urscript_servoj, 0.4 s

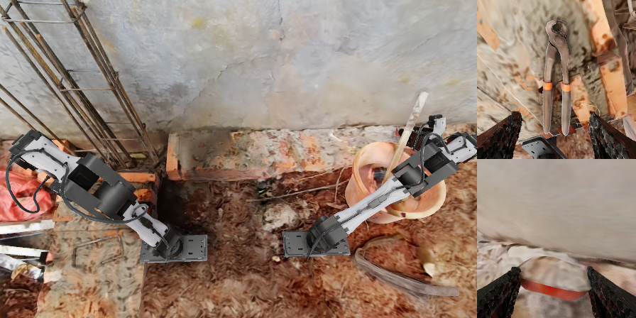R joints -63 152 130 -61 -67 -68, 378 -621 61, 84 38 -38, 31 -92 -23, 66. L joints 57 102 86 -77 0 -5, 168 489 118, -3 -6 -100, 88 -48 0, 66. Camera -177 32 948, 46 -2 -89, -4 -100 0
servoj([-1.0952, 2.6539, 2.2636, -1.0570, -1.1744, -1.1886]) # right
rq_move(77) # right
servoj([0.9972, 1.7799, 1.4943, -1.3509, 0.0066, -0.0884]) # left
rq_move(77) # left

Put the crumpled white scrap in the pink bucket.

servoj([-1.0985, 2.6729, 2.2726, -1.0757, -1.1881, -1.1932]) # right
rq_move(87) # right
rq_move(76) # left
